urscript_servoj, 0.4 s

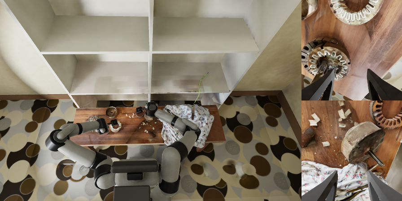R joints -49 32 -61 -101 -30 50 -80, 473 -88 137, 2 -3 -100, 99 10 2, 41. L joints 38 139 43 -140 75 48 -2, 375 280 116, 25 18 -95, -90 -32 -30, 45. Camera -121 -45 1342, 51 -3 -86, -4 -100 1
servoj([-0.8522, 0.5533, -1.0712, -1.7657, -0.5233, 0.8741, -1.3973]) # right
rq_move(139) # right
servoj([0.6578, 2.4313, 0.7528, -2.4479, 1.3008, 0.8460, -0.0347]) # left
rq_move(128) # left

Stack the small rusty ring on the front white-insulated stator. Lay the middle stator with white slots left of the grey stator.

servoj([-0.8431, 0.4332, -1.0691, -1.6811, -0.5361, 0.9821, -1.4011]) # right
rq_move(131) # right
servoj([0.6614, 2.3967, 0.7266, -2.4486, 1.3105, 0.8563, 0.0056]) # left
rq_move(125) # left
